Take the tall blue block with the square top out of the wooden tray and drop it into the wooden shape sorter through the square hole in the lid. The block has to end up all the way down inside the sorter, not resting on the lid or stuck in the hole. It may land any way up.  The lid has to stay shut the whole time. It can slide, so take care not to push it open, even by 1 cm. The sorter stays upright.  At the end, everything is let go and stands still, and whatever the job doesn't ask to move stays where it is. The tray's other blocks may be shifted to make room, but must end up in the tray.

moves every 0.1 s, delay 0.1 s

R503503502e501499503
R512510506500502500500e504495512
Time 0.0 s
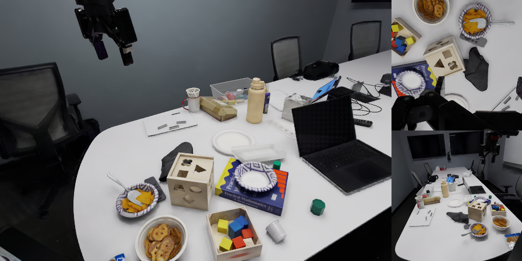C533 R457536362503599510419497558088e397471251

R527522512499503500500e508491525
R545538517498506500500e516486542
R563555519497508501500e525482559
R578572518495509501500e536482572
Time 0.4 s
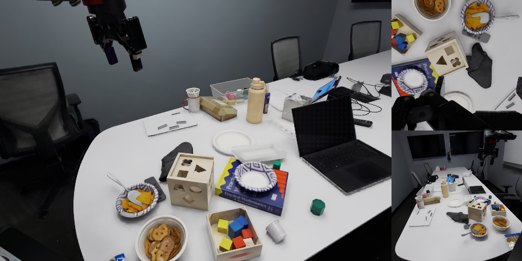C533 R465543366505599511422497562088e400469258

R588587513495509501500e548485581
R594600505494510502500e560492585
R569574502495506502500e549497563
R569581494495506502500e556504561
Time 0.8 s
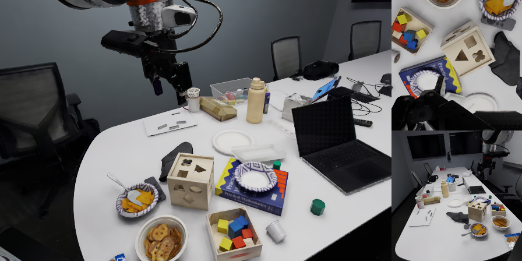C533 R489570367504600506429499571088e412466277

R571587487496507501500e564512559
R576603475497509501500e575521559
R559581478497506501500e560519545
R555588471497506502500e566526541
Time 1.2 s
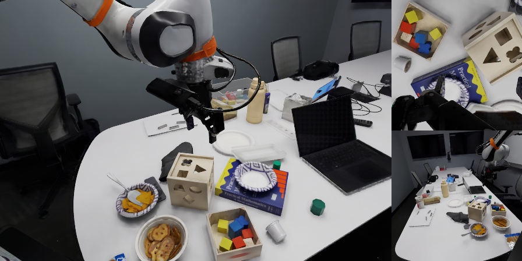C533 R507596361504600503436500577088e428469292

R549590468497506502500e569533535
R544596461498507502500e572539530
R538598456498507502500e572543524
R530589459499506502500e565543518
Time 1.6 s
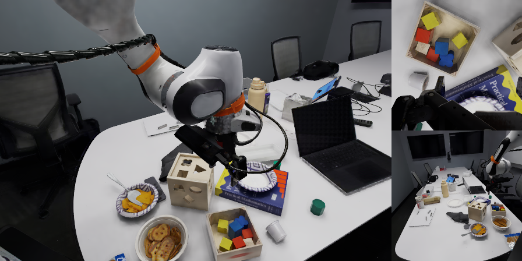C533 R518622348502600500443501582088e445477301

R522572468499504502500e553538511
R516548482e537528506
R512525495e522517503
R510509503
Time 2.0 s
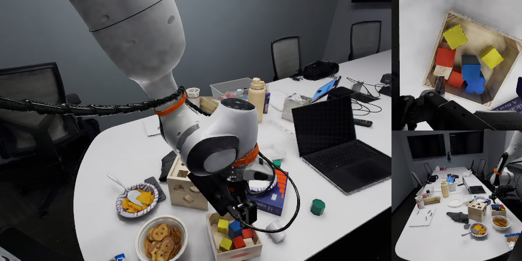C533 R522641338500600499447501585088e458485305

R508501505
R507499504
R506500502
R505501500
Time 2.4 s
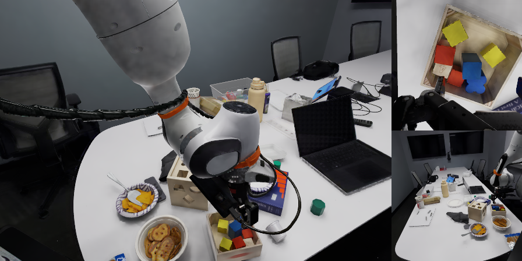C533 R523641340501600499447501585088e459487305

R503502499
R501503499
R500503500
hold
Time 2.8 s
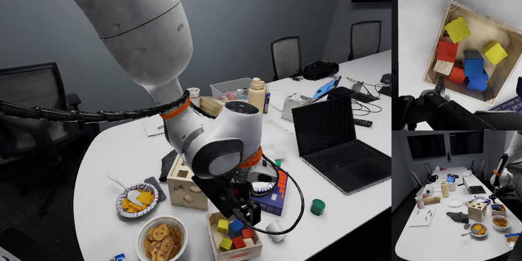C533 R524641339501600499446501584088e460487305

hold
hold
hold
hold
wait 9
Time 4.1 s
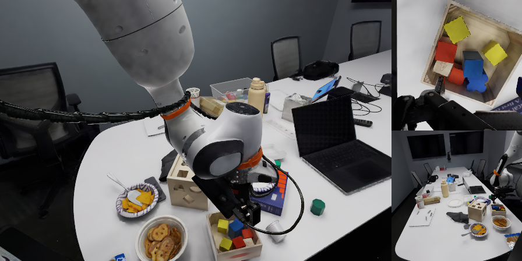C533 R524642340500600499446501584088e460488305

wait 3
R500506500500502500460
R501513500500504500460
R501520500500504500460
R501525501500504500467
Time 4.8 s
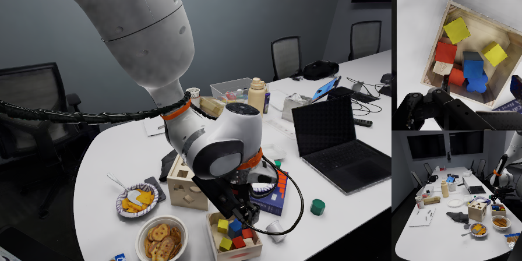C533 R524643339500600499446501584067e461488305

R503524502500503499476
R505521503501503498485
R506515503501503498494
R506510503501503498500
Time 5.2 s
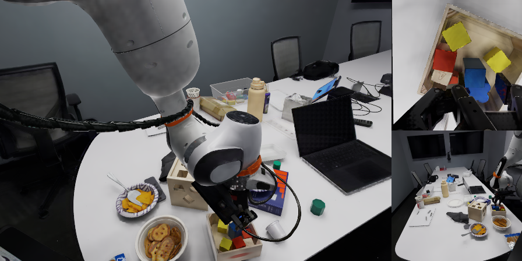C533 R523648339498600498446501584043e463491306

R506507503501503497500
R505505503501503497500
R505505502501503498500
R504505502501503498500
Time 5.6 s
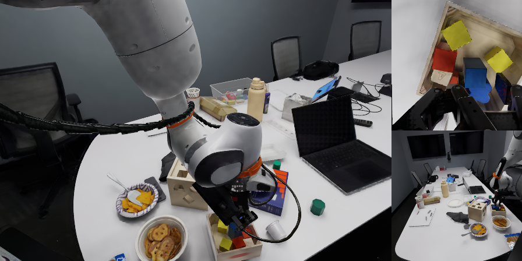C533 R523648339499600498447501585043e464492307

R503510502501502498500
R502513502
R501514501
R501513501
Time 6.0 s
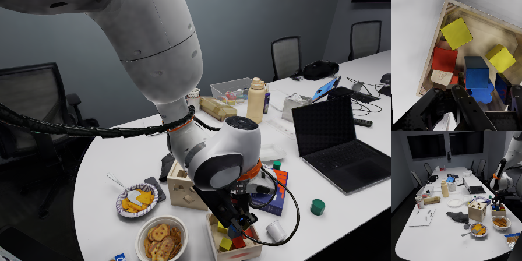C533 R524651339500600499448501585043e465493307

R501512502
R501511502
R501508502
R501507502
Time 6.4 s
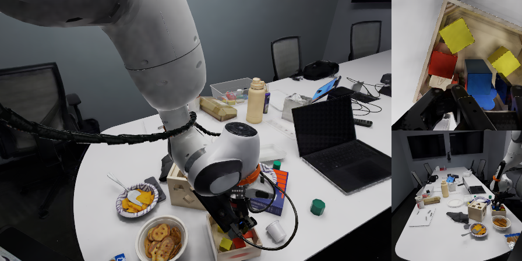C533 R524654339500600499448501585043e467496308

R501505502
R501503502
R501502502
R501501502
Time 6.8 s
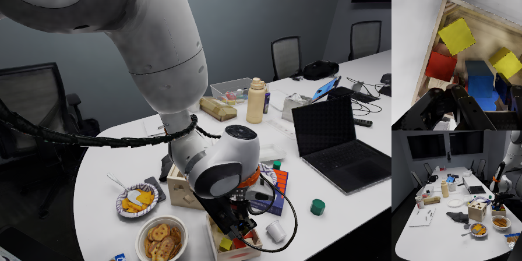C533 R524656339500600499448501585043e468497309

hold
hold
hold
hold
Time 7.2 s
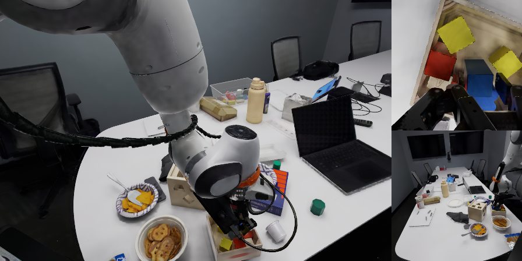C533 R524656340500600499448501586043e468497309

hold
hold
hold
R500500500500500500460
R500500500500500500460
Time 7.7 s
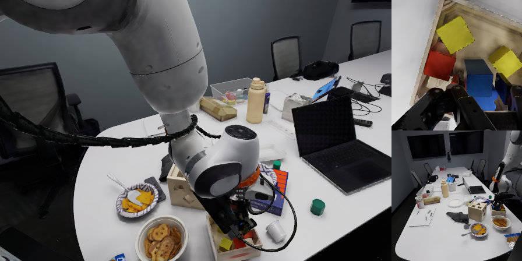C533 R524656340500600499448501586040e468497309

R500500500500500500460
R500500500500500500469
R500500500500500500471
R500500500500500500471
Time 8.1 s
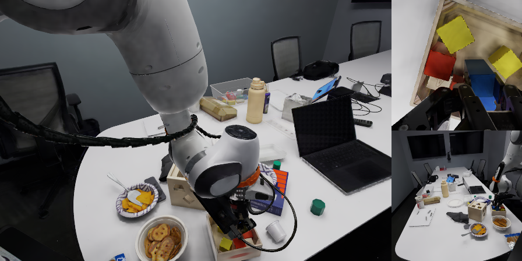C533 R524656340501600499449501586030e467497309

R500500500500500500471
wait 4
R498498498
R495496496
R494492495
R493488494
R493482494
R492476494
R492469495
R491464495
R491458494
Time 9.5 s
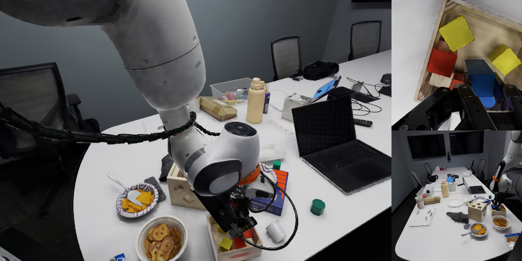C533 R525652340502600500449501586030e465494308

R490454494
R489446494499494502490
R488440493499489502490
R483430497499482502490
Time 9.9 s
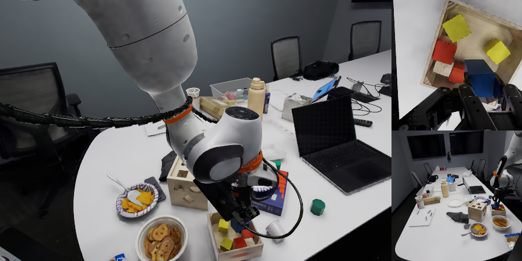C533 R526640340502600500447501585030e459487305

R477423501499477502490
R464428513499474502490
R454436522498472502490
R449456524498474501490
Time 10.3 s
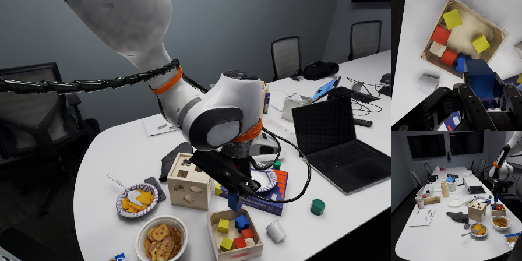C533 R521621347501600502430500572030e448478300

R450474524497477501490
R452487521497479501490
R465493510497484501490
R468495510497484501490
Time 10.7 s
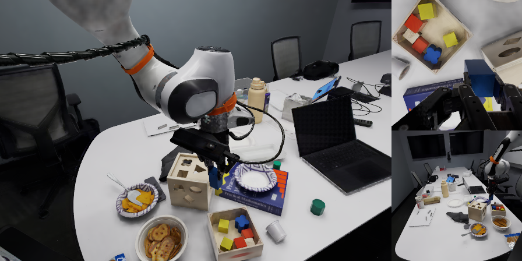C533 R508616358501600502418500557030e441474299

R469494512497483500490
R465494518497482500490
R470493512498485500490
R469493514498485500490
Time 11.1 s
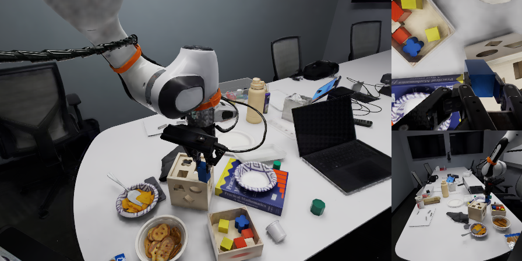C533 R500616366500600502411499546030e439474301

R470493513498484499490
R470493515497483499490
R473494512497485499490
R476495509497486499490
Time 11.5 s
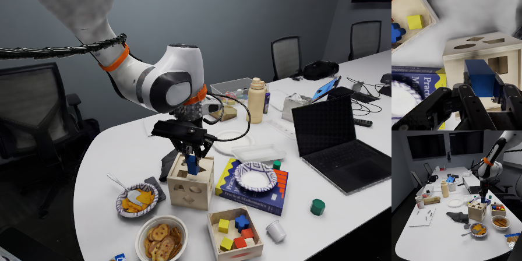C533 R492616373500600502406500535030e437474303

R481497505498488499490
R485498502498489499490
R488499501498490499490
R490500500498491499490
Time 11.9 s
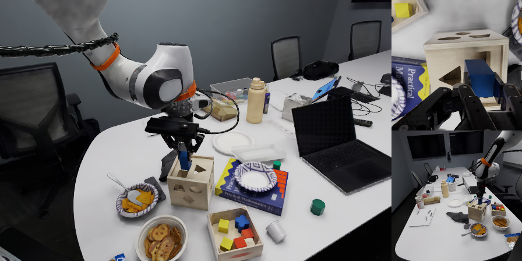C533 R487616377500600502404500528030e436474304

R492500498498492500490
R493503497498493500490
R494505497498494500490
R495507497498495499490
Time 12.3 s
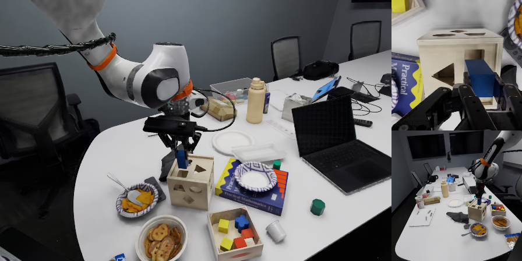C533 R485616378500600502403500524030e436474304

R495507498498495499490
R497505498498496499490
R499503498499497499490
R500501497
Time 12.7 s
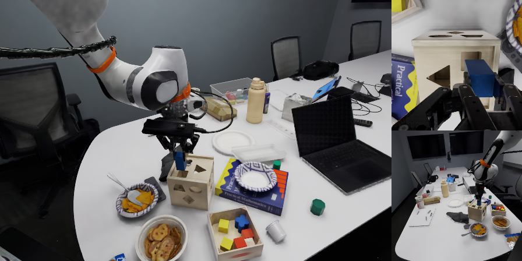C533 R483618379500600501403499522030e436474305

R501500497
R501500497
R501500497
R501500497
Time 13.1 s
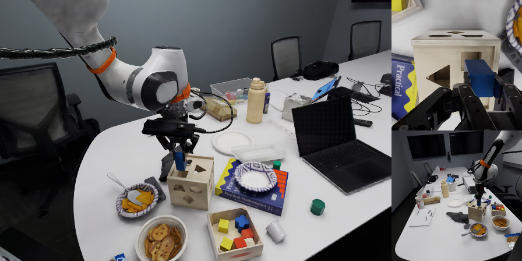C533 R484618379500600501402500521030e436474305

R500500497
R500500497
R500500497
R500500498
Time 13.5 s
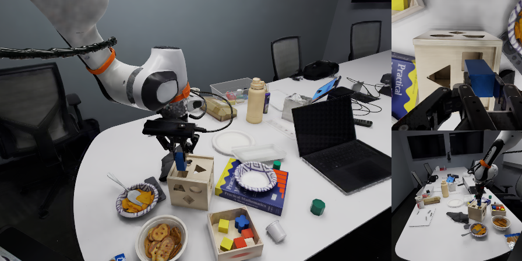C533 R484618378501600500402501520030e437474305

hold
hold
hold
hold
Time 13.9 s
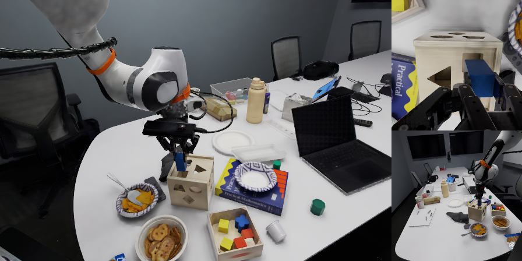C533 R484618378501600500402501520030e437475305

R500502500
R500505500
R500508500
R500507500
R501509500
R501510501
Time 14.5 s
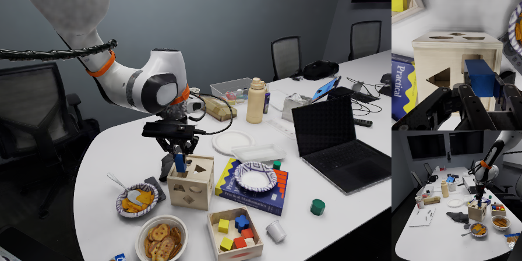C533 R483620378501600500402501520030e437475306

R502510501
R502510501
R502510501
R503509500
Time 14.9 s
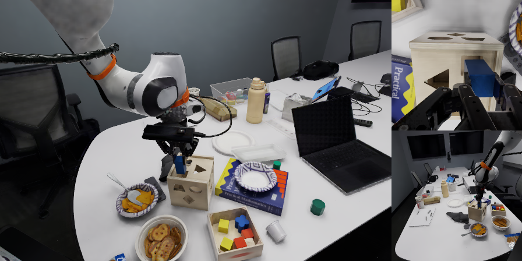C533 R483622378501600500402501520030e438476306

R503508500
R503506500
R504504500
R504503500
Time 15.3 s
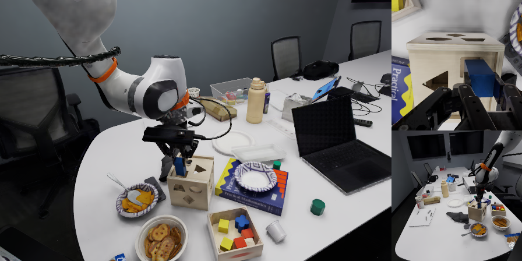C533 R483623378501600501402500520030e439476307

R504502500
R503502501
R502502502
R501501503
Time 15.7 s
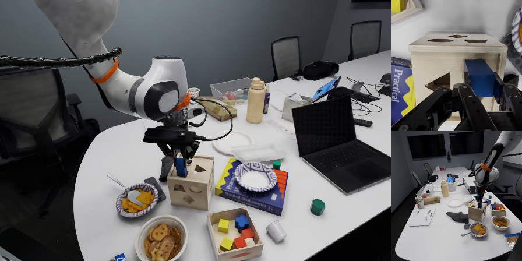C533 R484624377501600500402501520030e440476307

R500500503
R500500503
R499500502
hold
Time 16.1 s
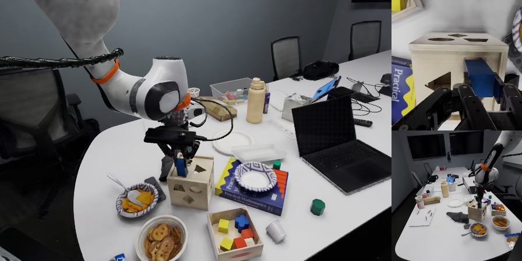C533 R484624378501600500402501520030e440477308

hold
R500502500
R500505499
R500506499
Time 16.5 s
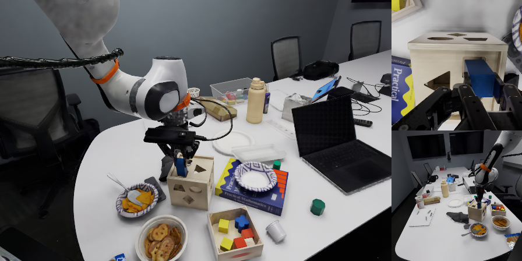C533 R484624378501600500402501520030e440477308

R500508500
R501509501
R501509501
R500506501
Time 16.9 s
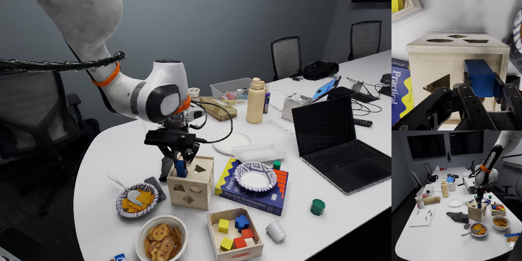C533 R484627378501600500402501520030e441478309

R500503501
hold
hold
hold
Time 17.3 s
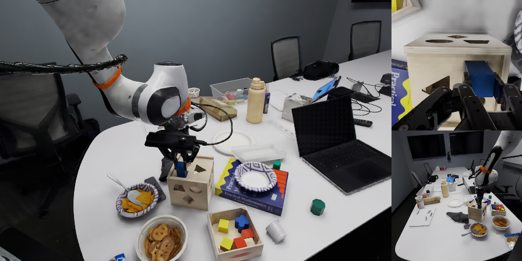C533 R484628378501600500402501520030e442478310

R500500500500499500540
R500499500500499500540
R500498500500500500540
R500497500500500500540
